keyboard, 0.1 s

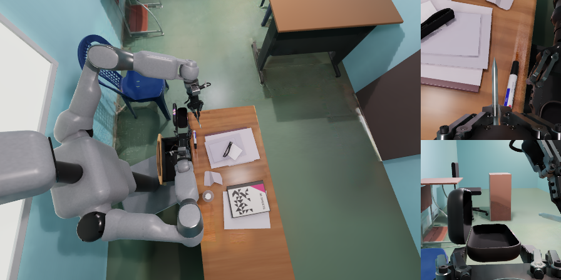R -166 992 412, -10 19 98, 99 0 10, 63. L -70 954 425, 9 87 -48, -94 -9 -34, 7. Camera 1364, 1 96 29, 100 -1 0

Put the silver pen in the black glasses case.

R> x13 L> a23 r2 w8 k1 e5 x7
